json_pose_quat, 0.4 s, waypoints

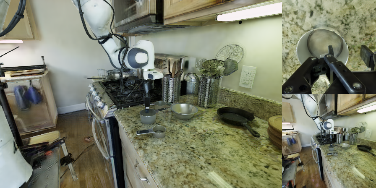R 572 107 44, -4 -8 -100, 48 87 -9, 51. Camera 219 -484 374, 45 83 -33, 87 -49 -4
{"arm": {"position": [0.572, 0.107, 0.044], "rotation": [0.012, -0.249, -0.968, 0.043], "gripper": 0.051}}

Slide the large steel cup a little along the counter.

{"arm": {"position": [0.575, 0.106, 0.040], "rotation": [0.003, -0.245, -0.968, 0.044], "gripper": 0.010}}
